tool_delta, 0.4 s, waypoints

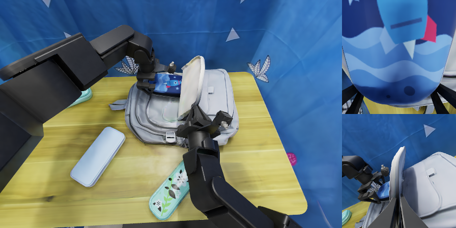R 68 379 242, -2 5 100, 87 48 -1, 5. L -86 486 427, 4 100 1, -8 1 -100, 94. Base. Camera 558, -1 87 50, 100 1 0

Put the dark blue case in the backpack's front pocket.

R500500500500500500495 L511499501500500500460 B500500500
